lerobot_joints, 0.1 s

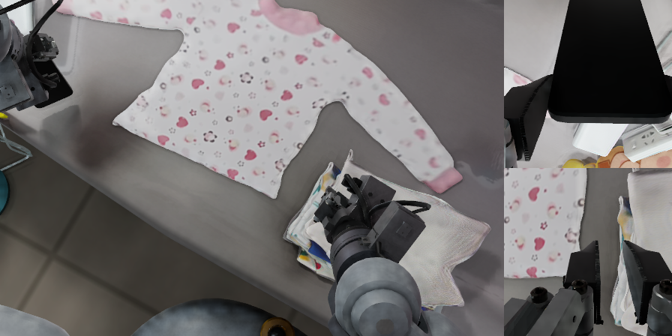R joints -31 60 -33 128 107 -12 82, 366 39 155, 47 31 -83, 1 -94 -35, 17. L joints -13 11 60 -111 25 -24 66, 318 554 166, 15 19 -97, -80 60 0, 70. Camera 152 65 1149, 19 10 -98, 47 -88 0
{"right_j1.pos": -31.1, "right_j2.pos": 60.0, "right_j3.pos": -33.3, "right_j4.pos": 127.7, "right_j5.pos": 107.3, "right_j6.pos": -12.2, "right_j7.pos": 82.2, "right_grip.pos": 18, "left_j1.pos": -13.4, "left_j2.pos": 10.7, "left_j3.pos": 60.5, "left_j4.pos": -110.9, "left_j5.pos": 24.6, "left_j6.pos": -23.6, "left_j7.pos": 66.3, "left_grip.pos": 71}

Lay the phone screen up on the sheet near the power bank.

{"right_j1.pos": -31.0, "right_j2.pos": 60.0, "right_j3.pos": -33.4, "right_j4.pos": 127.7, "right_j5.pos": 107.4, "right_j6.pos": -12.2, "right_j7.pos": 82.2, "right_grip.pos": 18, "left_j1.pos": -10.6, "left_j2.pos": 15.0, "left_j3.pos": 65.0, "left_j4.pos": -121.0, "left_j5.pos": 41.2, "left_j6.pos": -15.1, "left_j7.pos": 57.3, "left_grip.pos": 55}
